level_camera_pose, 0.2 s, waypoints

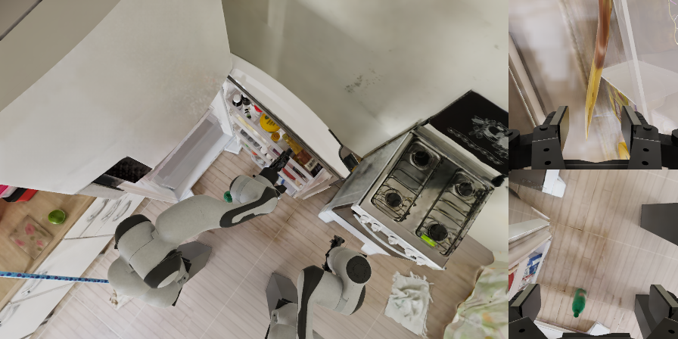R 281 1160 -110, 0 100 3, -36 3 -93, 85. L 132 1202 289, 58 21 79, -34 94 1, 42. Camera 1475, 0 98 18, 100 0 0
R570790222500600503464503407085 L533801322558521579466594501042

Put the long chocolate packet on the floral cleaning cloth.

L536801321560525576458591503042
